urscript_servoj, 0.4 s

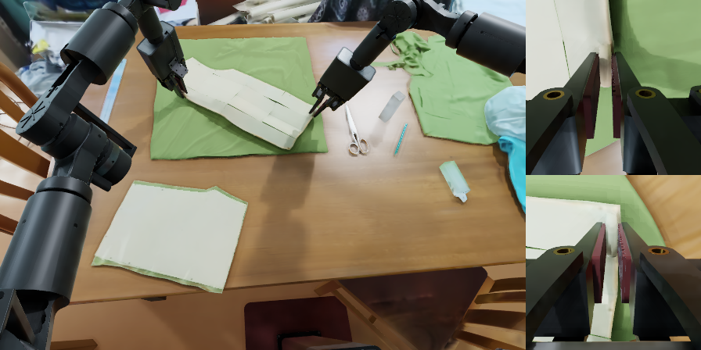R joints -3 84 11 -23 97 66 72, 624 -8 41, 16 23 -96, -54 -79 -28, 8. L joints 14 68 -50 -29 -61 82 105, 710 382 42, 14 -6 -99, -79 59 -15, 8. Camera 74 215 755, 44 -7 -90, -7 -100 4
servoj([-0.0447, 1.4652, 0.1897, -0.3951, 1.6955, 1.1520, 1.2506]) # right
rq_move(230) # right
servoj([0.2513, 1.1827, -0.8647, -0.4976, -1.0605, 1.4299, 1.8309]) # left
rq_move(230) # left

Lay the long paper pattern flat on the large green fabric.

servoj([-0.0492, 1.4784, 0.1946, -0.3711, 1.6931, 1.1483, 1.2434]) # right
rq_move(248) # right
servoj([0.2442, 1.1936, -0.8618, -0.4652, -1.0608, 1.4186, 1.8460]) # left
rq_move(250) # left
